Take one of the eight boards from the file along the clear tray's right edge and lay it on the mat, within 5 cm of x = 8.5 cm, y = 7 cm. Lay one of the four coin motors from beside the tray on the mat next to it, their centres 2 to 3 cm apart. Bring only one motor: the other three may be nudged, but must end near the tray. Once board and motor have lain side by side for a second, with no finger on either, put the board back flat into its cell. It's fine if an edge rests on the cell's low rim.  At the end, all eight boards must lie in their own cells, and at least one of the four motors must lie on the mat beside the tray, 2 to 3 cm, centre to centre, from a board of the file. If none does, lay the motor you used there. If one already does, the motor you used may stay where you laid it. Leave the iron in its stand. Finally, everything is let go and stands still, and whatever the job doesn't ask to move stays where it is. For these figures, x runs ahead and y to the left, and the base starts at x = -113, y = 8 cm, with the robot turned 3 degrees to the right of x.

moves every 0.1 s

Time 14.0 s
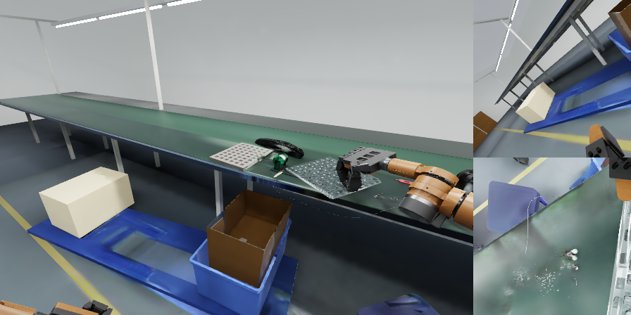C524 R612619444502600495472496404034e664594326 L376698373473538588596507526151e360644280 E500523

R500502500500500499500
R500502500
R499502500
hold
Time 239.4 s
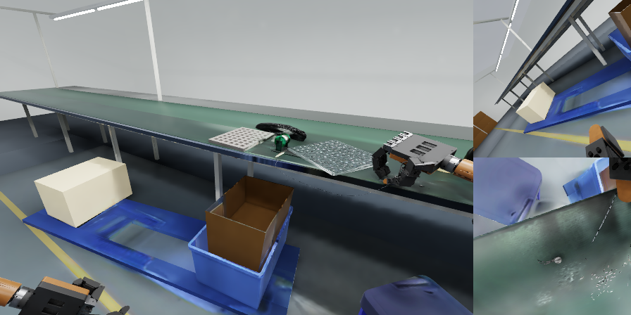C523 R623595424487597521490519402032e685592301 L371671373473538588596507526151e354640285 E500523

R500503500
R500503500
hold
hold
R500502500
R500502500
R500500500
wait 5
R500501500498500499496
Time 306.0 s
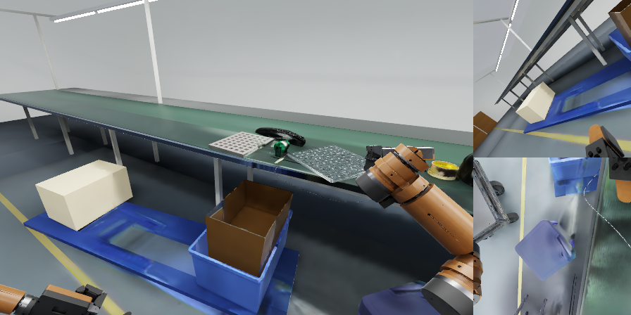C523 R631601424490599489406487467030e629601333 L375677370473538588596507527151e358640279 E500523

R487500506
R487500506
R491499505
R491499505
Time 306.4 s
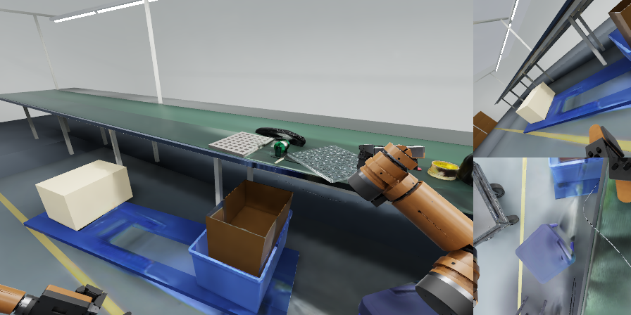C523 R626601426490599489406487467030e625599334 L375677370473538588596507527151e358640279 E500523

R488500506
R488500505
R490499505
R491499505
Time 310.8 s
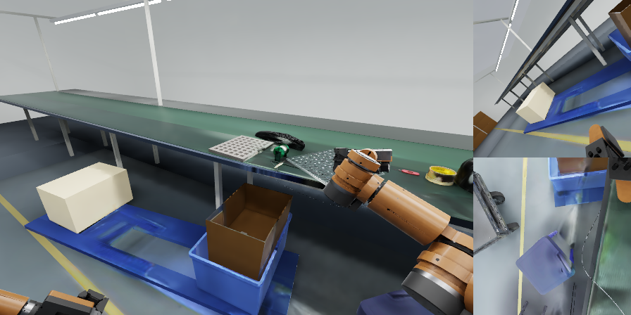C523 R613608438490599490407487467030e619595340 L378684374472538588596507527151e362641282 E500523

R498499501
R498500502
R497499502
R498498500e500502500 Le500502501
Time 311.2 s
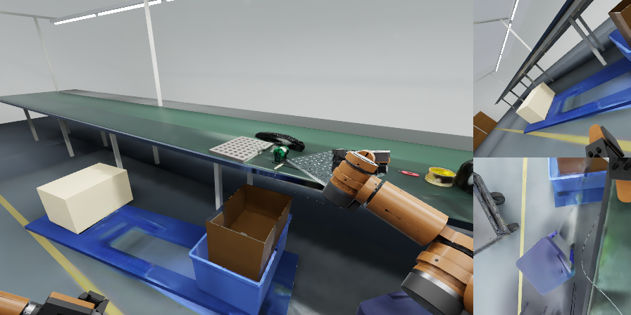C524 R608606435490599490406487468030e614591336 L374681372473538588596507526151e358638280 E500523

Re501504500 Le500504501
Re501505500 Le499505501
Re501505500 Le499505501
Re502505500 Le500505501
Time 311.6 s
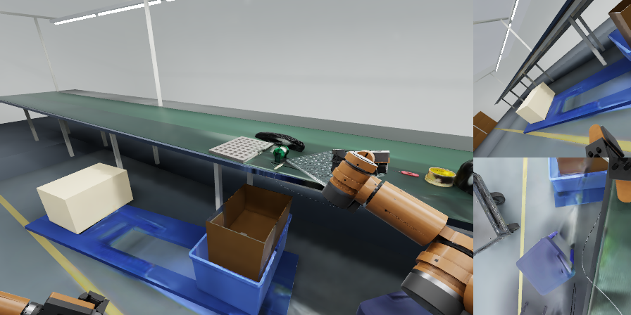C524 R608606435490599489406487468030e614591336 L374682372473538588596507526151e358638280 E500523

Re502505500 Le500505501
hold
hold
R502497499
R504495498
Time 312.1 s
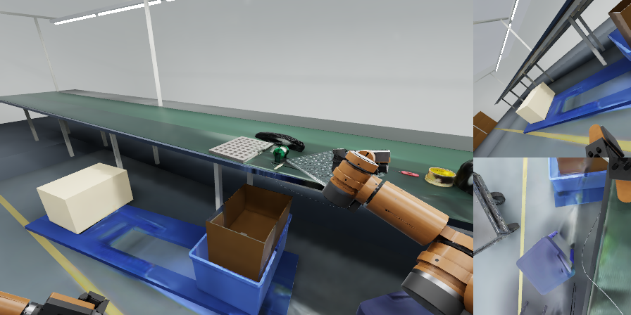C524 R609605435490599490406487468030e614591336 L374682372473538588596507526151e358637280 E500523

R505487498
R506478497
R508475483504496498530
R510475470508492496530
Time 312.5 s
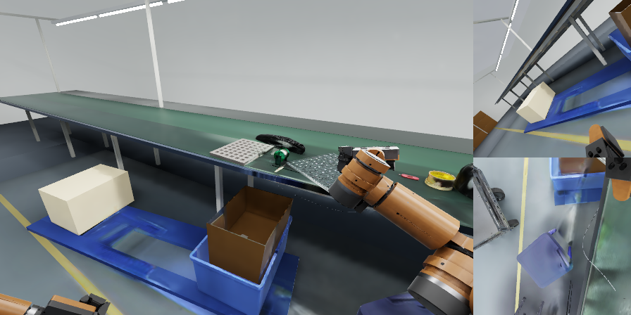C523 R612603429493600493408491463056e620598334 L375688371473539588596507526151e359641278 E500523

R511479467508491496509 L500503501
R511479467507491496500 L500504501
R511479467508491496500 L500503500
R511478466508490496500
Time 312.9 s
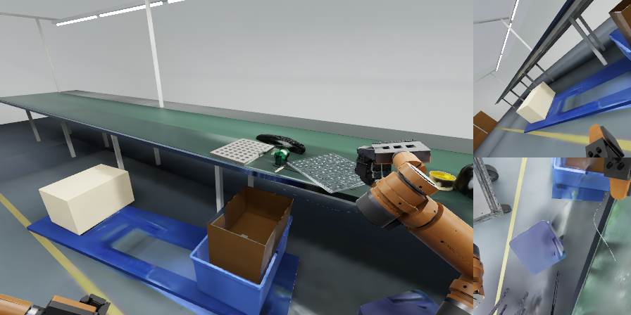C523 R617593414500600505414503449061e632608328 L375688371473538588596507526151e359641278 E500523

R506488481504495497500
R501497497
hold
hold
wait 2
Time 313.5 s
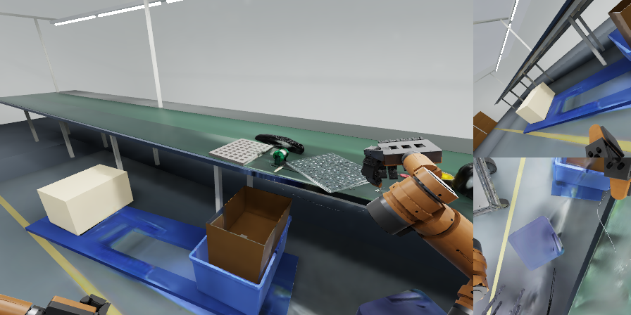C523 R618591411502600507415505448061e635609327 L375689371473538588596507526151e359641278 E500523

R498503505499501501469
R496505510498502502469
R497504509498502501500
R497504509498502501500
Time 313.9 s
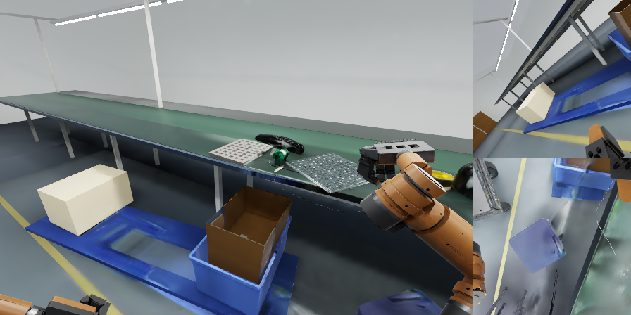C523 R617593415500600504413502450030e633608328 L375689371473538588596507526151e359641278 E500523

R496506510498503501500
R496507511498503501500
R496507511497503502500
R496506509497502502500
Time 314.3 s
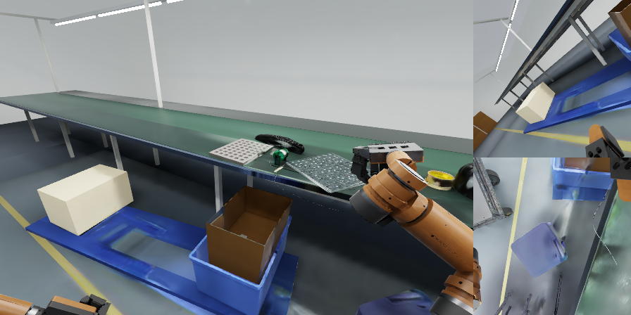C523 R616597419498600501411498454030e629606330 L375689371473538588596507526151e359641278 E500523

R496506509498502501500
R497508510498502501500
R496508510498502501500
R496507509498503501500
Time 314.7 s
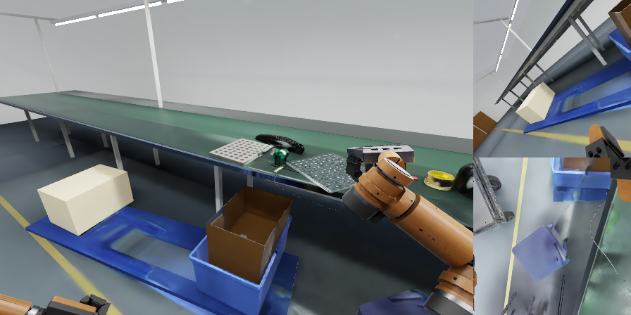C523 R614600423496600498410495457030e626604331 L375689371473538588596507526151e359641278 E500523

R496508510498503501500
R497507509
R497506507499501501500
R497506507498502501500
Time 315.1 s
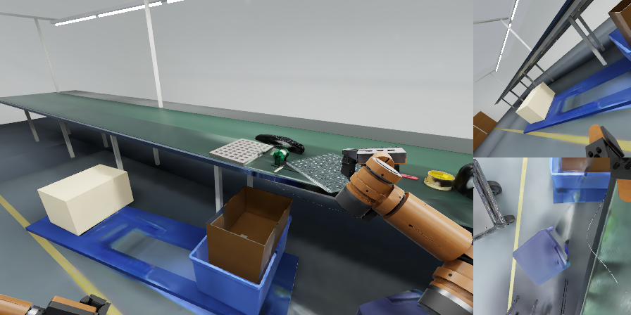C523 R613604427494600495409493460030e623602332 L375689371473538588596507526151e359641278 E500523

R498506507498502501500
R498505507499502501500
R498505506499502500500e490498501
R497504505498501500500
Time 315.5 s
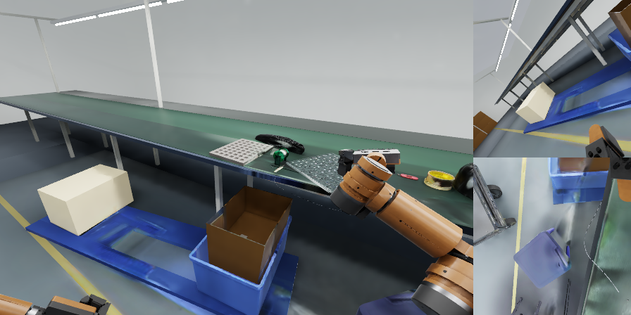C523 R612606430493600493408491463030e620601333 L375689371473538588596507526151e359641278 E500523

R497504504
R498503504499501501500
R499503503
R499502503
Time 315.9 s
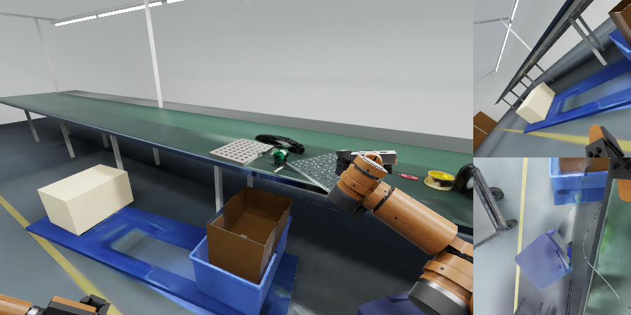C523 R611608431492599492407490464030e618599333 L375689371473538588596507526151e359641278 E500523

R499502503500501501500
R499502503
R499502502499501500500
R499502502
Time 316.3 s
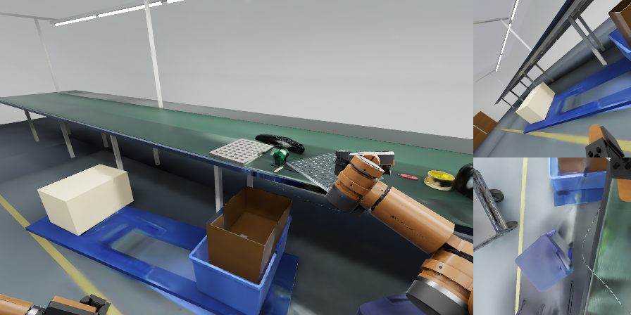C523 R611609433491599491407489465030e617599334 L375689371473538588596507526151e359641278 E500523

R499502502
R499502502
R499501502
R500501501499501500500
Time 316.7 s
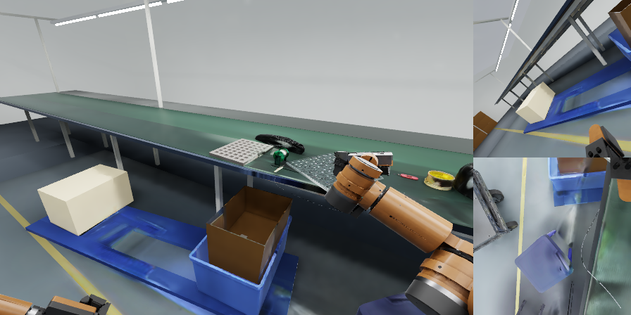C523 R611610433491599491407489466030e617598334 L375689371473538588596507526151e359641278 E500523

R500501501
R499501502
R499501502
R499501501
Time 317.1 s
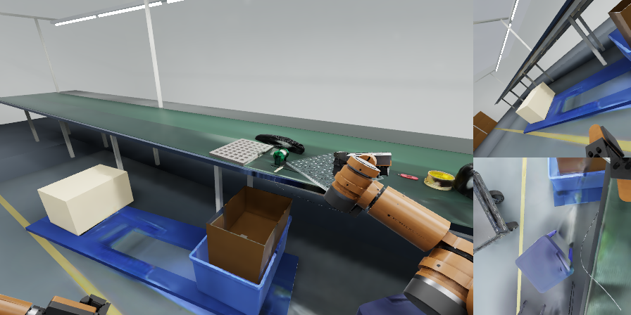C523 R610611434491599490406488467030e616598334 L375689371473538588596507526151e359641278 E500523

R499501501
R500501502499500501500
R500501502
R499500501
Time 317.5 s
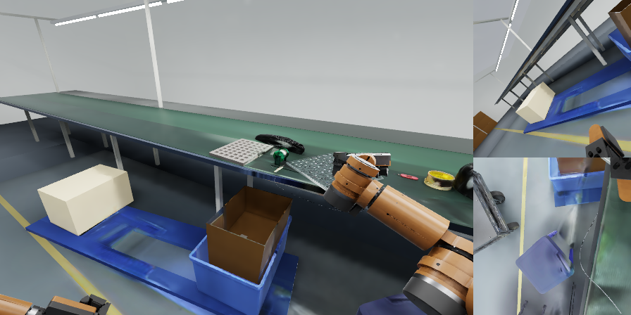C523 R610611435490599490407487467030e615597334 L375689371473538588596507526151e359641278 E500523

hold
hold
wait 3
R500501501
R500502501
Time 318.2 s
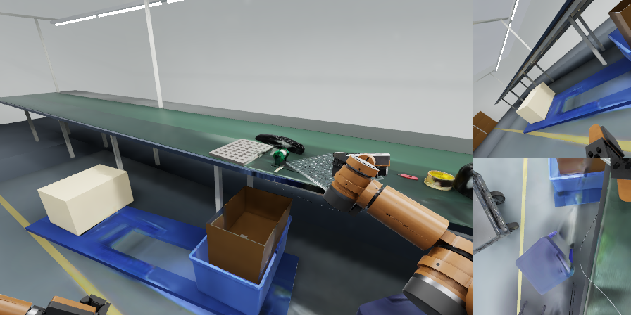C523 R610612435490599490407487467030e615597334 L375689371473538588596507526151e359641278 E500523

R499502500
hold
R499500500
R499500501
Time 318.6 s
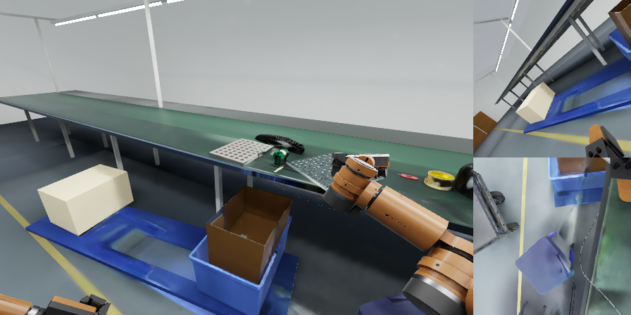C523 R610612435490599490407487467030e615597334 L375689371473538588596507526151e359641278 E500523

R498500501
hold
R499499501
R498499501
